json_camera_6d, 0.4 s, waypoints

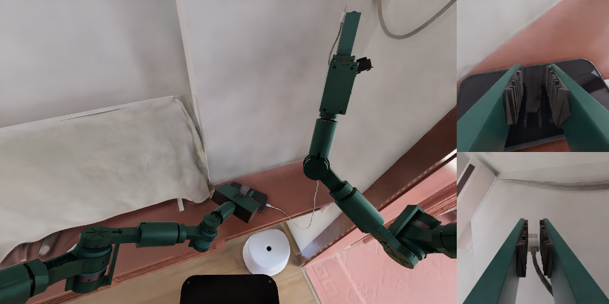R 230 -243 408, 10 -95 -30, 36 -24 90, 12. L 79 162 877, 43 -13 89, 83 45 -34, 23. Base. Camera 832, -1 -61 -79
{"right": {"position": [0.230, -0.243, 0.408], "rotation": [0.926, 0.202, -0.319, 0.363, -0.242, 0.900], "gripper": 0.012}, "left": {"position": [0.079, 0.162, 0.877], "rotation": [0.360, -0.883, -0.301, 0.826, 0.452, -0.337], "gripper": 0.023}, "base": [0.000, 0.000, 0.000]}

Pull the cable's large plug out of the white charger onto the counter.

{"right": {"position": [0.251, -0.344, 0.322], "rotation": [0.762, 0.389, -0.518, 0.613, -0.176, 0.770], "gripper": 0.000}, "left": {"position": [0.078, 0.164, 0.878], "rotation": [0.357, -0.888, -0.289, 0.831, 0.443, -0.335], "gripper": 0.021}, "base": [0.000, 0.000, -0.001]}
